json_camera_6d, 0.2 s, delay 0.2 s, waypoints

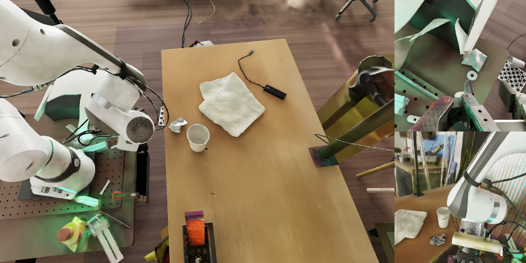R -279 -48 845, -40 -14 91, 78 -56 26, 39. Camera 825, -1 -45 -89
{"arm": {"position": [-0.279, -0.048, 0.845], "rotation": [-0.472, -0.817, -0.331, 0.785, -0.561, 0.264], "gripper": 0.039}}

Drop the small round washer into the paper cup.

{"arm": {"position": [-0.301, -0.040, 0.888], "rotation": [-0.474, -0.812, -0.340, 0.776, -0.568, 0.275], "gripper": 0.039}}
